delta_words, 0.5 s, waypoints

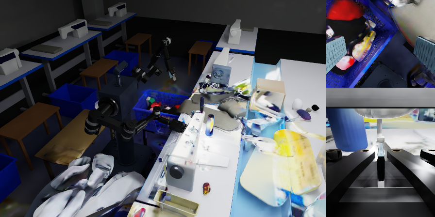R 251 1253 1490, 92 18 -36, -36 0 -93, 0. L 94 1083 2073, 28 95 -10, 33 -20 -92, 84. Base. Camera 1285, 0 56 83, 100 0 0

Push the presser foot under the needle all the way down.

R right 4 near 1 tipaway 0 L right 0 tipaway 0
